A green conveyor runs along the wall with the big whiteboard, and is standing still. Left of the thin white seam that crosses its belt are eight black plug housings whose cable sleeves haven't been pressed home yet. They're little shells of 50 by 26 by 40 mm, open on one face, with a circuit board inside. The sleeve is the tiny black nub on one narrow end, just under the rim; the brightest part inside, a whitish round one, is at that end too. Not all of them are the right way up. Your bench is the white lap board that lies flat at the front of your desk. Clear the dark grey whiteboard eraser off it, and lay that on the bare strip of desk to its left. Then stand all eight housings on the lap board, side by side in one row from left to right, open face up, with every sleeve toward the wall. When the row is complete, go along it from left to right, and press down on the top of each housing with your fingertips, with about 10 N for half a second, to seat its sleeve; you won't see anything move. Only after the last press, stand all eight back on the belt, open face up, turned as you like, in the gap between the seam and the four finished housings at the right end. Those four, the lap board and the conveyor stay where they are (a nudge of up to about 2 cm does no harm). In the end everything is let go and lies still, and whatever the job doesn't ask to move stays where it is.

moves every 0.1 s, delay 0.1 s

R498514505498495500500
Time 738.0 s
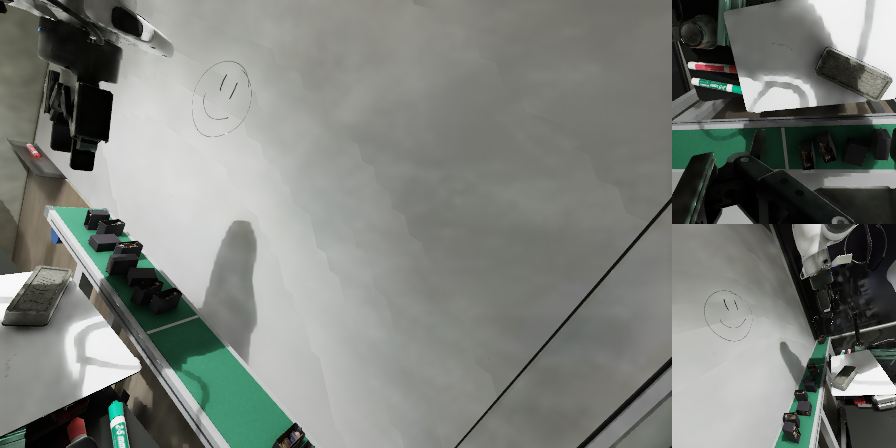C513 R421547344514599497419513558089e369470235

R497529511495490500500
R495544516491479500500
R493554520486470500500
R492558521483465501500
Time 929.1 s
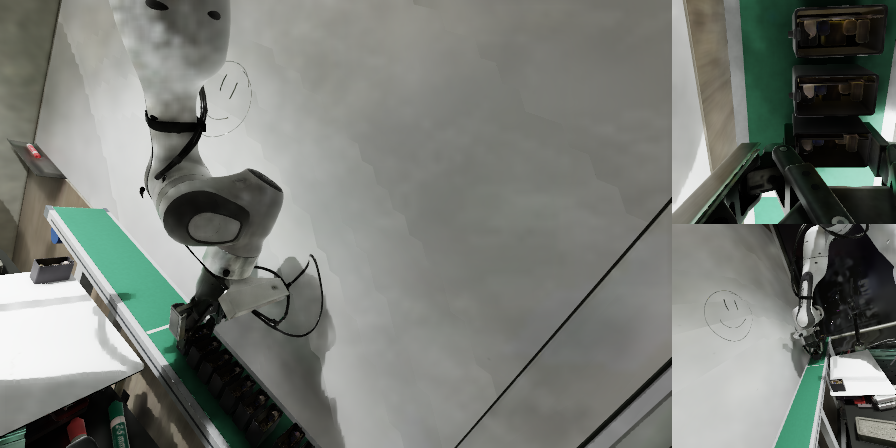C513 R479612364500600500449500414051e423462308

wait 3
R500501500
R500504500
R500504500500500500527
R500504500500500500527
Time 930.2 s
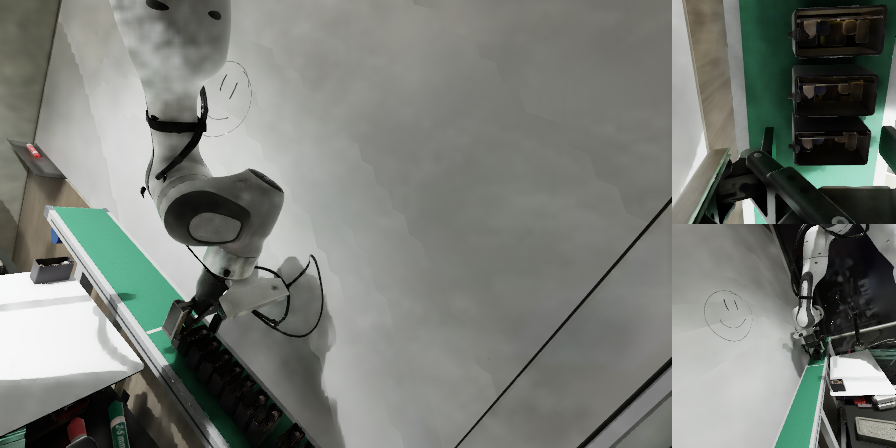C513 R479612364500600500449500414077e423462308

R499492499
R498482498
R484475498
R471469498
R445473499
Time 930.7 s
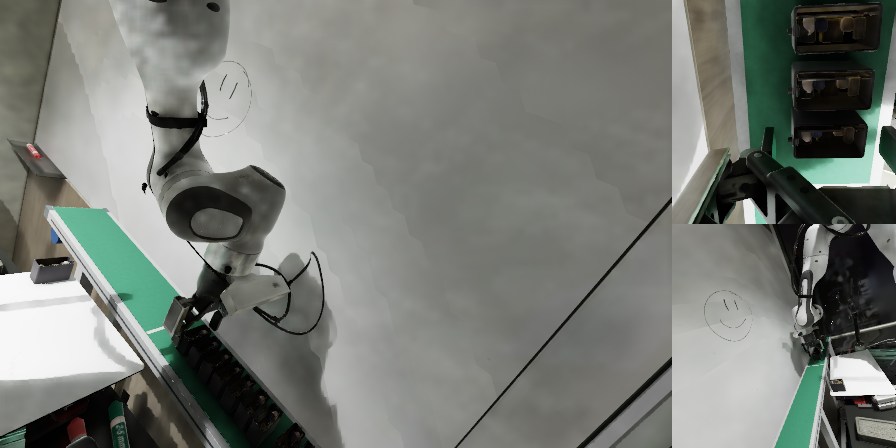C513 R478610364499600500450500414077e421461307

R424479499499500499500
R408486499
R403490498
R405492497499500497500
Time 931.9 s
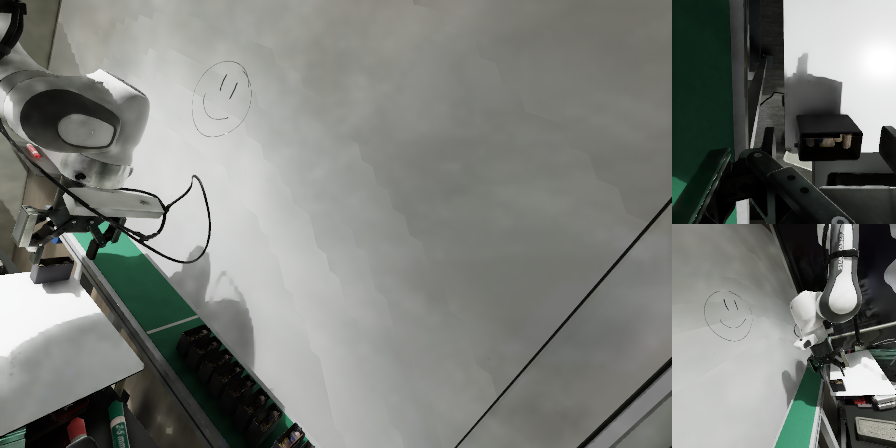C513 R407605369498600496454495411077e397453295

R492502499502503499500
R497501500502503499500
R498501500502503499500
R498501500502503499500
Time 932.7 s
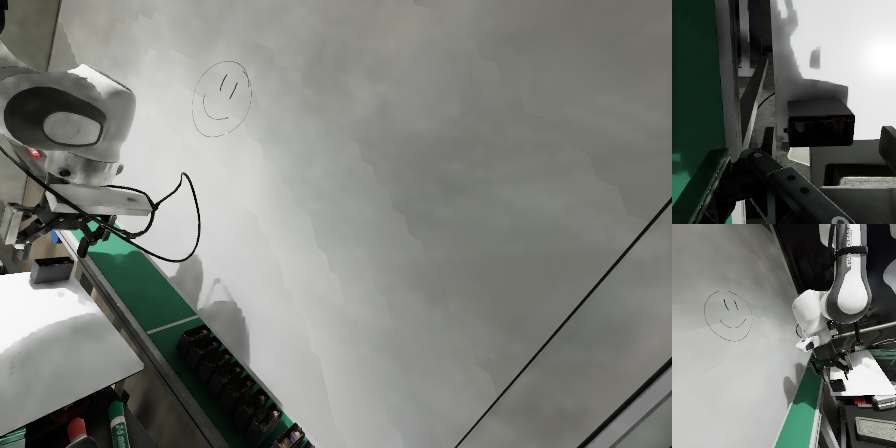C513 R404605369499600497452497413077e396453295

hold
hold
hold
hold
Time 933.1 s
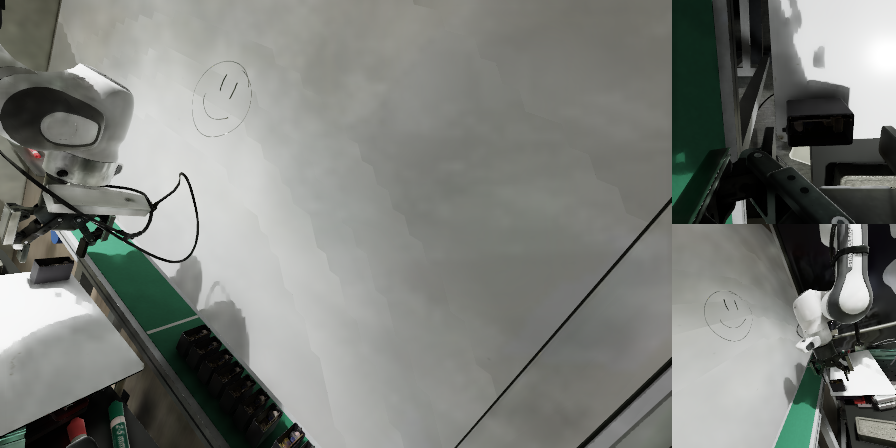C513 R404606369499600498451497413077e396453295

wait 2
R502506501500498499500
R504514502
R503520501
R502524500
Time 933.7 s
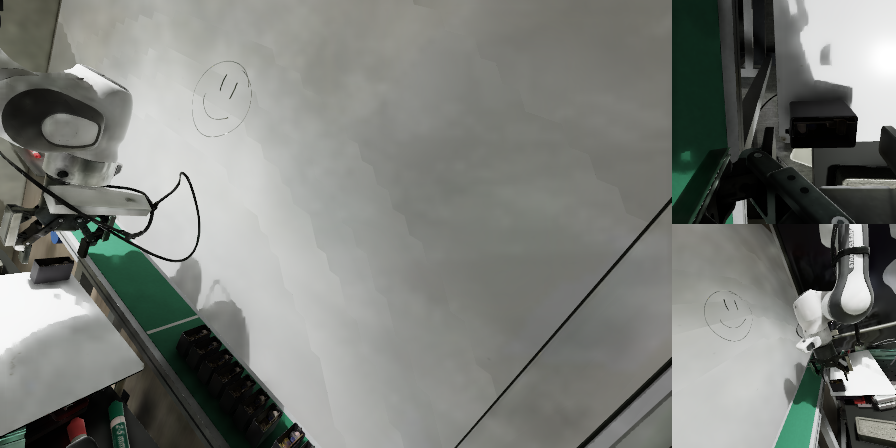C513 R404606369500600498452499412077e396453296

R501520500499500501489
R500514501499500501489
R501508502499500501492
R501505503
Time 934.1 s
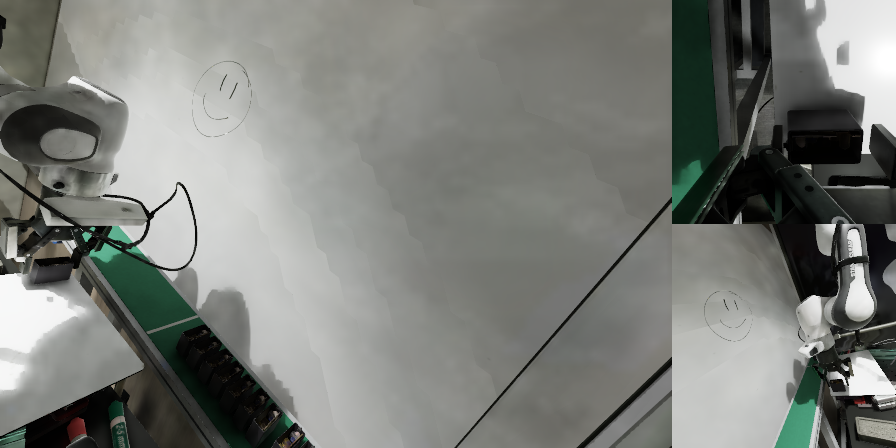C513 R404611368500600498453498412066e398454301

R502503504
R502503504
R502503504
R502503503
R502502502
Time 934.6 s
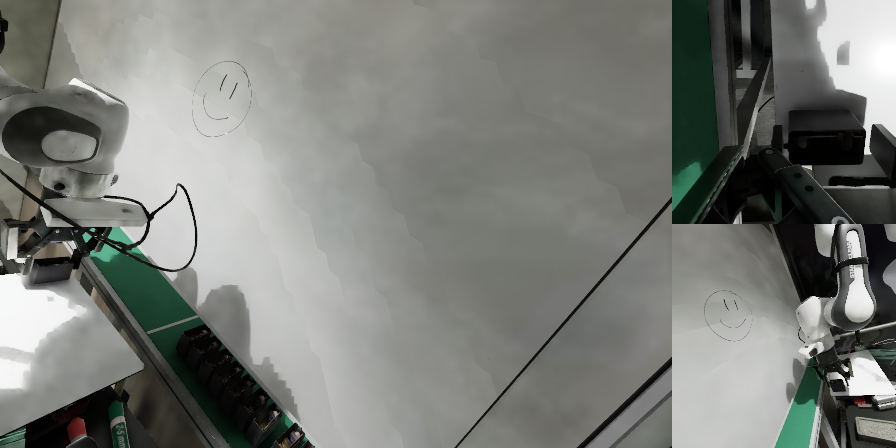C513 R404611369499600498453498412066e399455302

R501501501
R500500501500500500460
R499499500500499500460
R499499499500499500460
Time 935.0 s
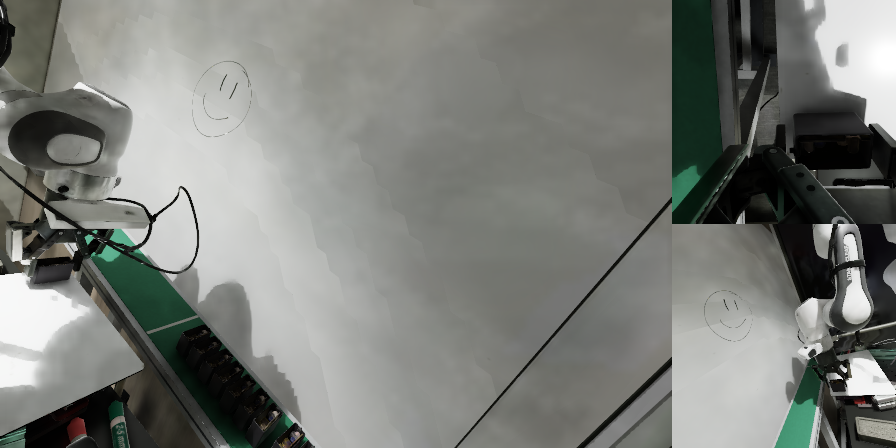C513 R405612369499600497452497412056e399455303

R499498499500499500460
R500491498500499500460
R502484497500499500460
R520481496
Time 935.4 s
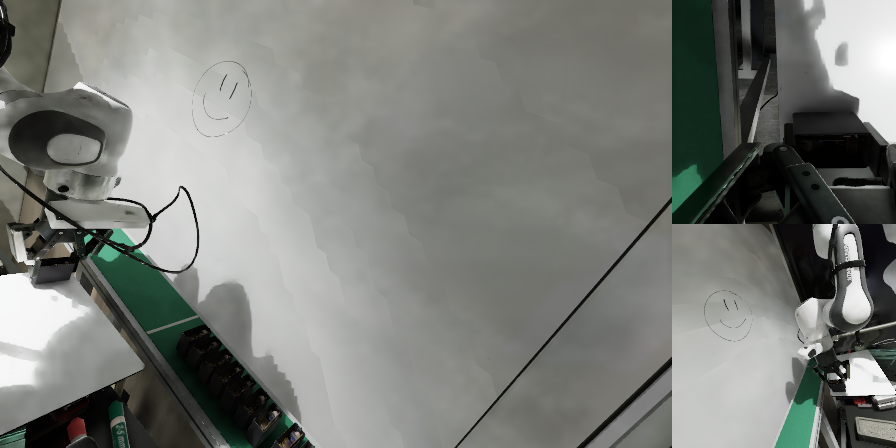C513 R405612370499600498453498412051e399455302

R538480495500500500490
R561483495500502500490
R576488496
R584492497500502501490
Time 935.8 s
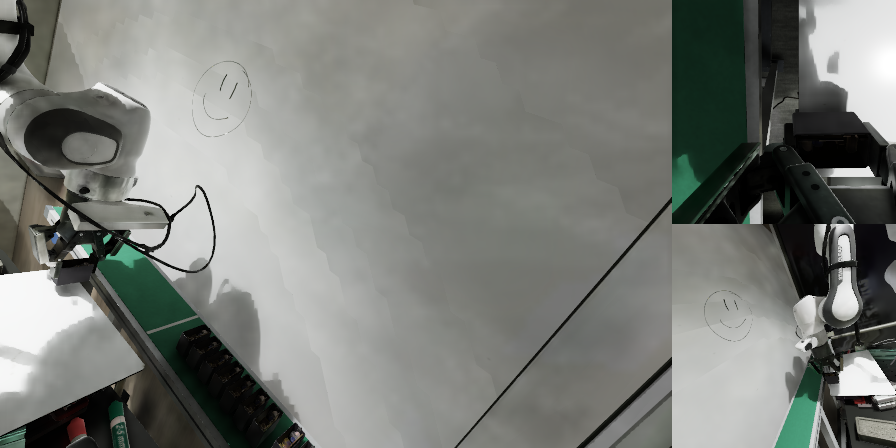C513 R419608370500600499452500412051e401454299

R587495498
R586498500499501501490
R585501501
R580504502499500501490
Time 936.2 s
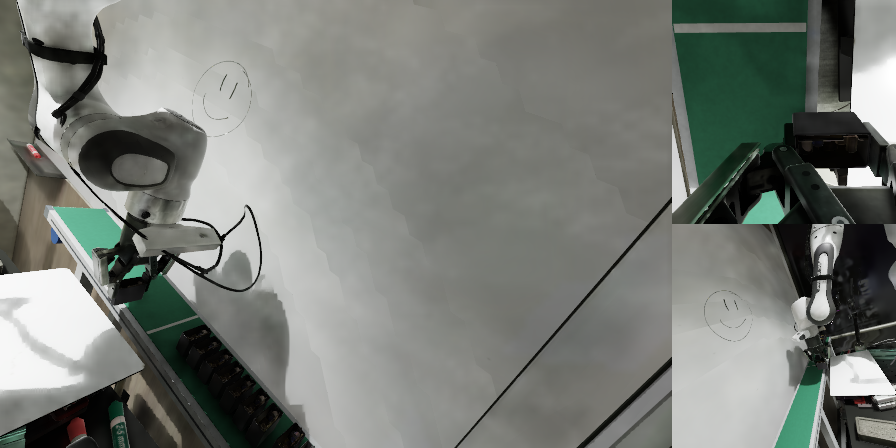C513 R443606369501600501449501414051e407455300

R576507502
R560512501
R546516500
R527517500498499502490
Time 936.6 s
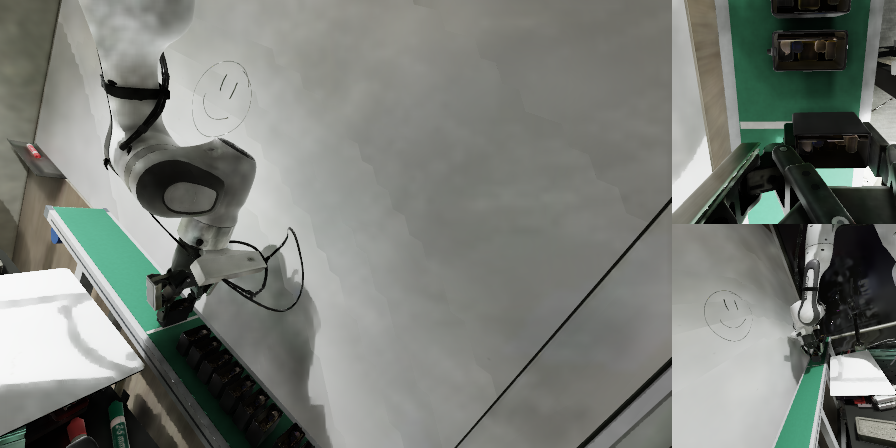C513 R466607369502600502449502414051e416458304

R513516500
R505510501
R502505501
hold
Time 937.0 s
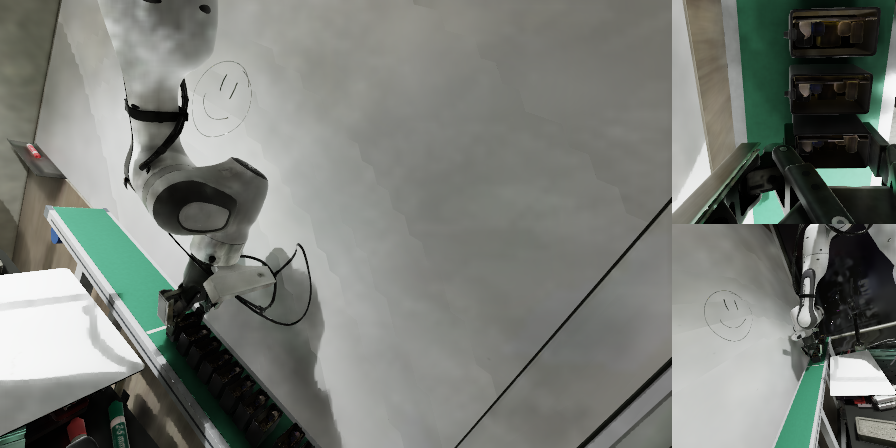C513 R471612368501600500449500414051e421461308

R501498501
R501498501
hold
hold
hold
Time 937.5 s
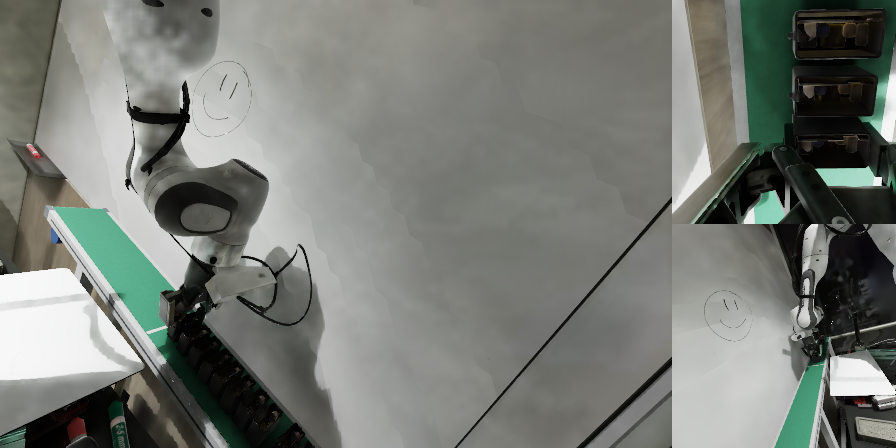C513 R472612368501600500450500414051e421461309

hold
R497499501
R497499501
R497499500
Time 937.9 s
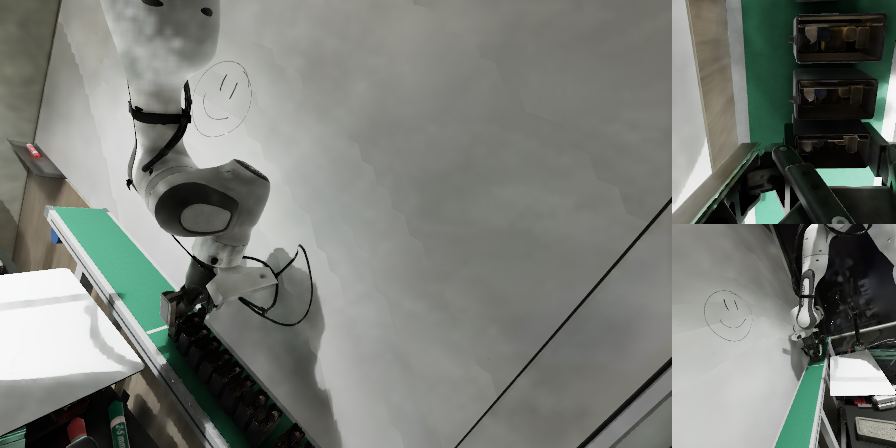C513 R472612368501600500450501414051e421461309

R498499500
hold
hold
hold
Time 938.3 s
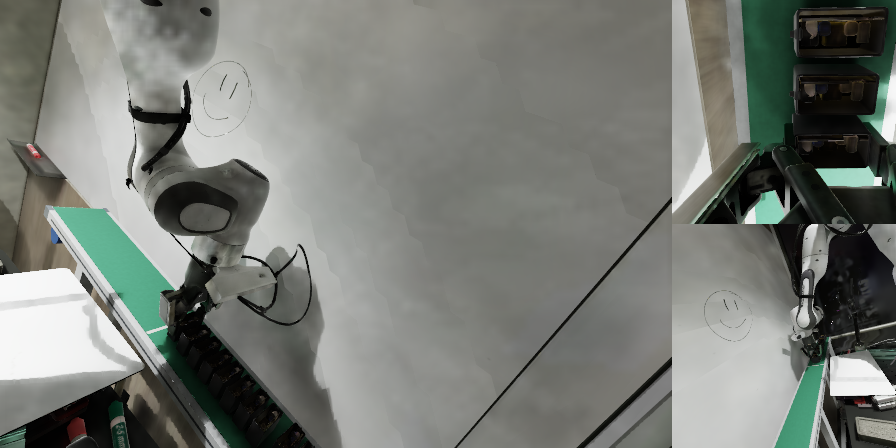C513 R471612369500600500450500414051e421461309

R500502499
R500504499
R500504499500500500527
R500504499500500500527
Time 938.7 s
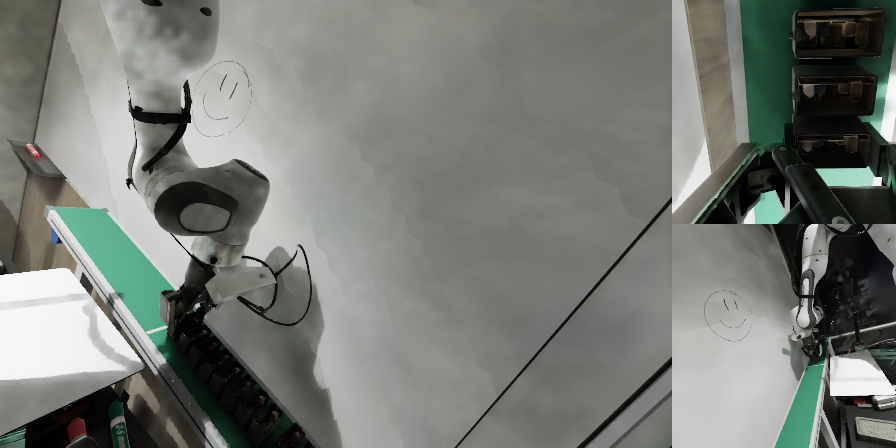C513 R471612369500600500450500414051e421461309

R500505499500500500527
R500505499500500500518
R500504499500500500509
R500502500
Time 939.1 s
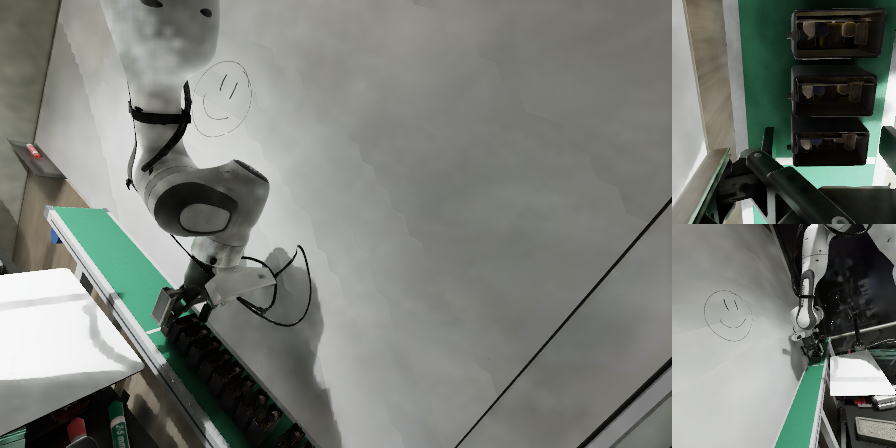C513 R471612368500600500449500414077e421461309

R501491501
R501480501
R500463500
R498447499
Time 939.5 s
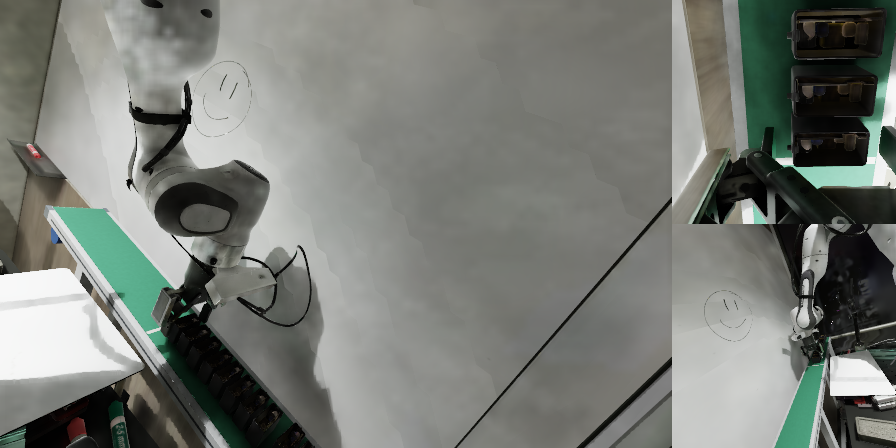C513 R471611368500600500449500414077e420461308

R490436494500500500510
R483430490500500499510
R474434485500500499509
R466441480
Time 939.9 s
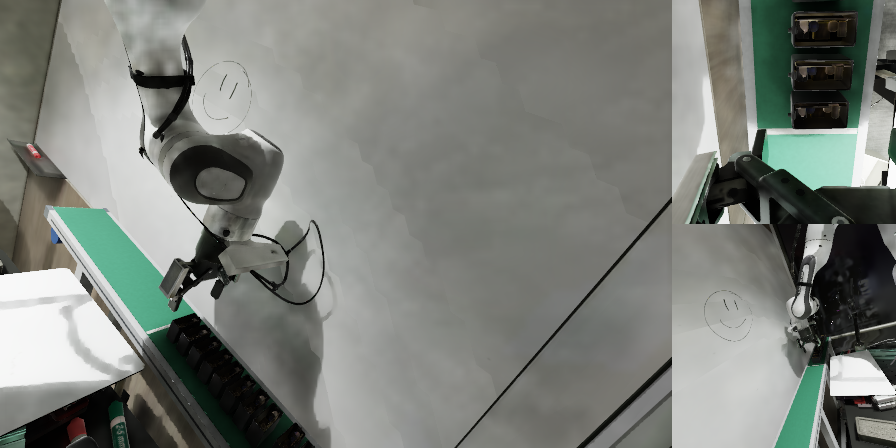C513 R470596369499600500450499413087e413456299

R466454479
R470464480
R479477484500503498500
R487487488500503498500
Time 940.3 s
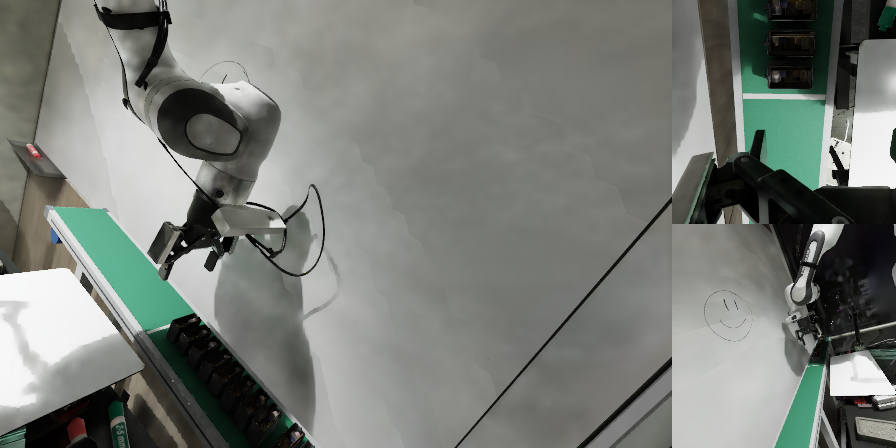C513 R463582366499600500452500413089e403452287

R492494491499503499500
R494498493499503499500
R496499494499503499500
R496498495499503499500
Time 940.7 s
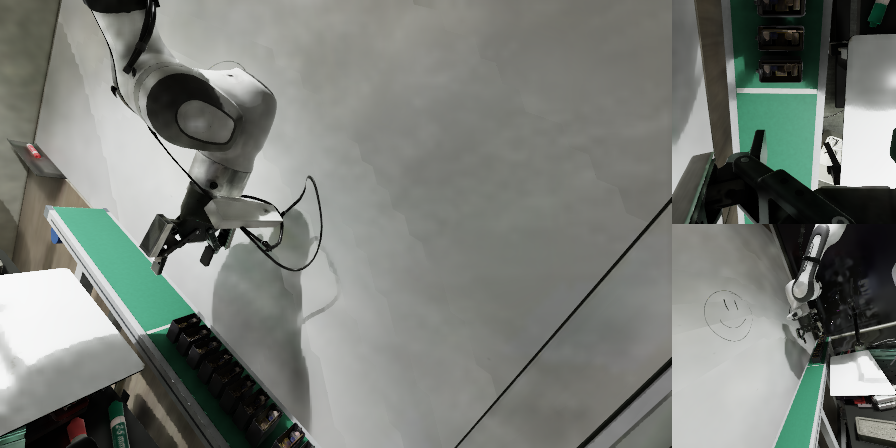C513 R461581364499600501451500413089e400452284

R497497496
R498497497
R500497497
R502499497
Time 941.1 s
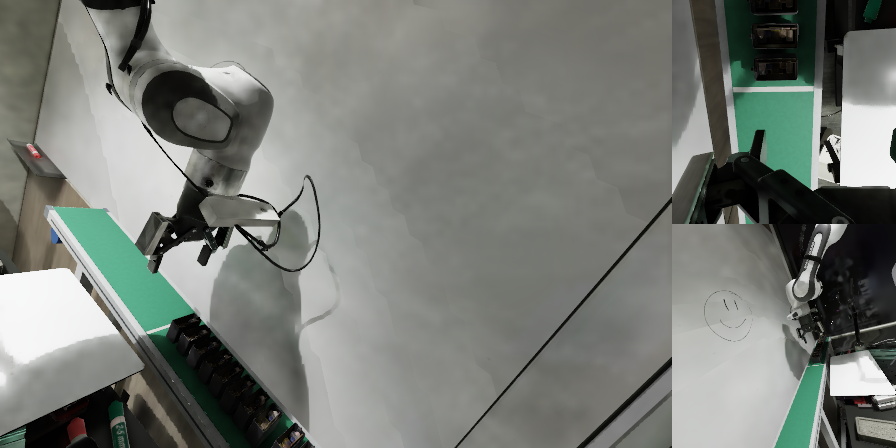C513 R459580363499600501449500414089e399451283

R503500497
R503501498
R503501499
R503501499
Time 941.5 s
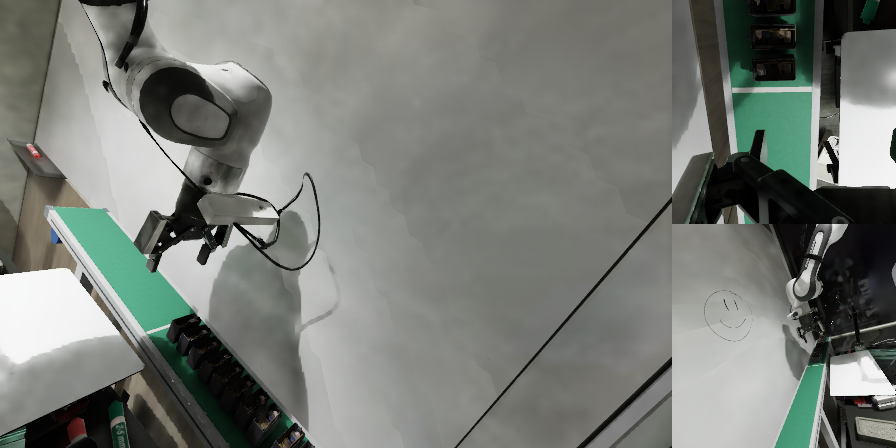C513 R459580363500600500449500414089e399451282

R502501500
hold
hold
hold
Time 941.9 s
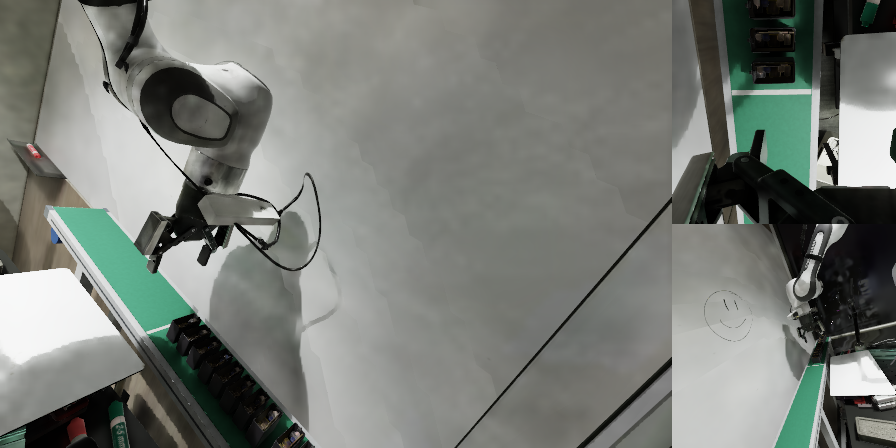C513 R460580363500600500449500414089e399451282

hold
hold
hold
hold
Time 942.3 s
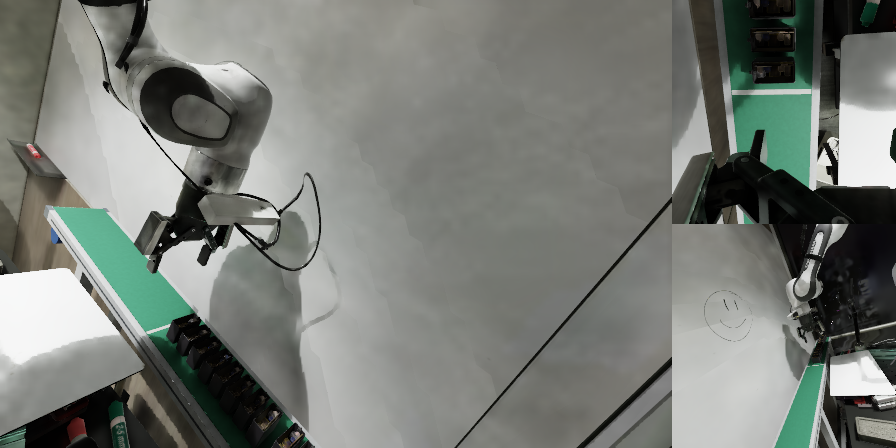C513 R460580363500600500449500414089e399451282

hold
hold
hold
hold
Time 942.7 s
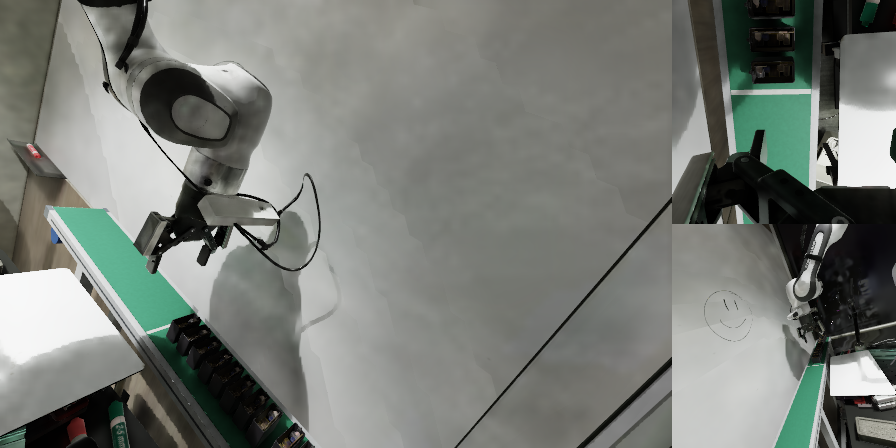C513 R460580363500600500449500414089e399451282

hold
hold
R501499501
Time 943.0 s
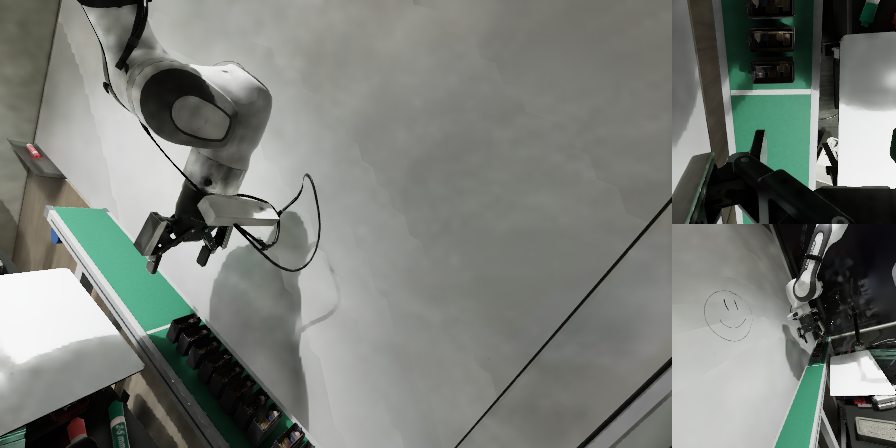C513 R460580363500600500449500414089e399451282

done
